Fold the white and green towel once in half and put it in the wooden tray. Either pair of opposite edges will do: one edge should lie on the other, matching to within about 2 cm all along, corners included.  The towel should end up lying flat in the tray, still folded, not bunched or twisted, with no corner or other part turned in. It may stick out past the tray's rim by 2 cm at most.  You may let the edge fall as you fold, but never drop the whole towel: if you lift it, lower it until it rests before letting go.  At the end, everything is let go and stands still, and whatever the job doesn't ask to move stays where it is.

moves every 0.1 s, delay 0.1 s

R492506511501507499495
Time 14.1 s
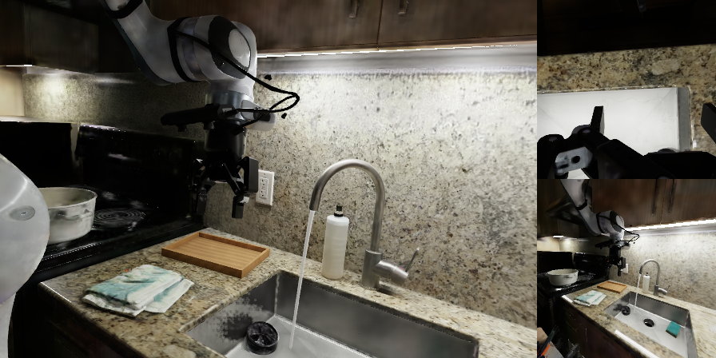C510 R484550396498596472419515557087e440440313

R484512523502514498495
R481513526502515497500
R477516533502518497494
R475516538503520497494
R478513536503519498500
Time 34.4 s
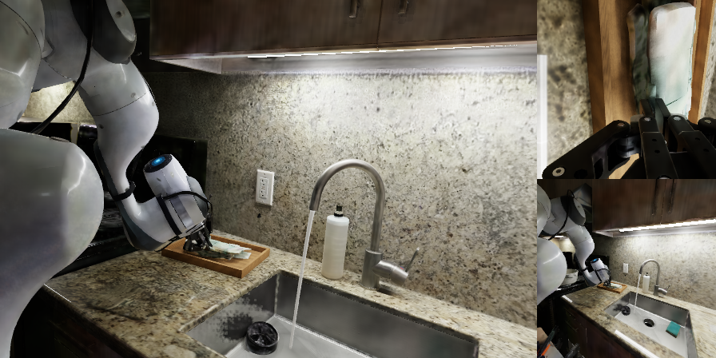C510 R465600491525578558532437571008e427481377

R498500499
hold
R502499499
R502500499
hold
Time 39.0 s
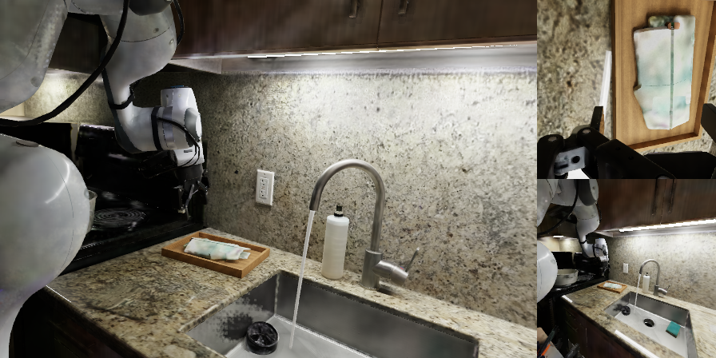C510 R456574485511596525538472588087e445461362

hold
hold
hold
hold
hold
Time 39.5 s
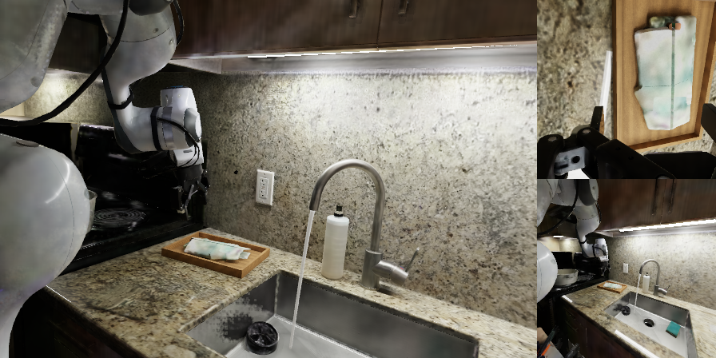C510 R456574485511596525538473589087e445461362

hold
R501498499
R501498500
done
